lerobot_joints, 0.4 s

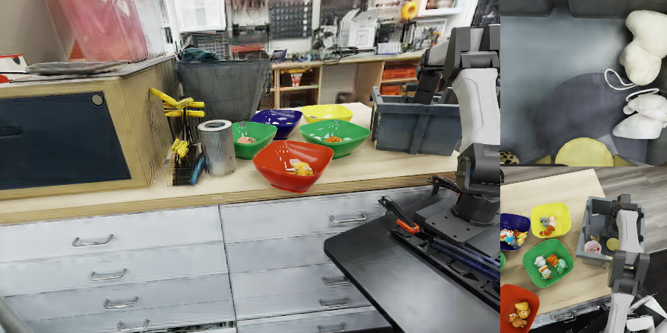R joints -43 143 128 -63 0 1, 362 -335 38, 16 -15 -98, -69 -72 -1, 74. Camera -182 564 386, 82 -33 -48, -41 -91 -6
{"j1.pos": -42.9, "j2.pos": 142.9, "j3.pos": 128.3, "j4.pos": -62.7, "j5.pos": -0.1, "j6.pos": 0.8, "grip.pos": 100}

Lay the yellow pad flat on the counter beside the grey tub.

{"j1.pos": -43.0, "j2.pos": 143.0, "j3.pos": 128.5, "j4.pos": -62.0, "j5.pos": 0.1, "j6.pos": 0.6, "grip.pos": 100}
